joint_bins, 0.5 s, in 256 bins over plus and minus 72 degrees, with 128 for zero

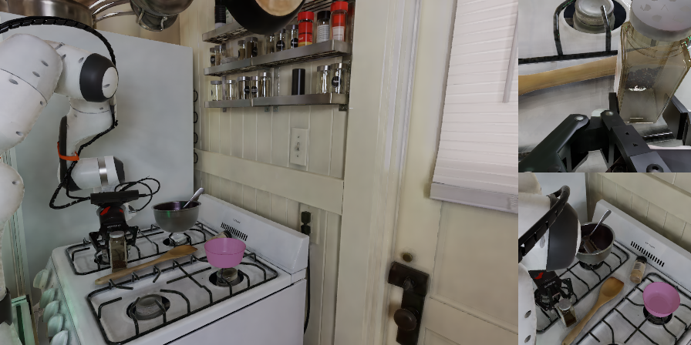R joints 32 37 23 -113 -32 91 -7, 302 245 54, -14 -80 -58, -99 17 1, 42. Camera 77 -646 463, 64 75 -18, 76 -64 2

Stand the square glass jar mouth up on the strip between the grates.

128 128 128 128 128 128 128 157
